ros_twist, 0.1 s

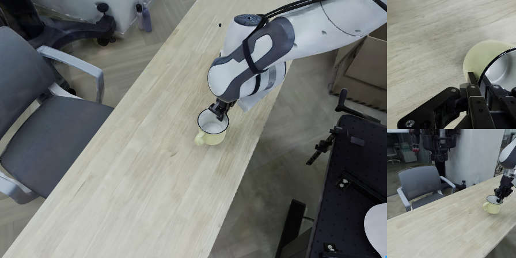R 518 -161 104, 5 15 -99, 34 93 15, 10. Camera 393 349 893, 20 -47 -86, -92 -40 0

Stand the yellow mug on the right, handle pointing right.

twist: {linear: {x: 0.000, y: 0.002, z: 0.003}, angular: {x: 0.00, y: 0.00, z: 0.00}}
gripper: {position: 0.000}
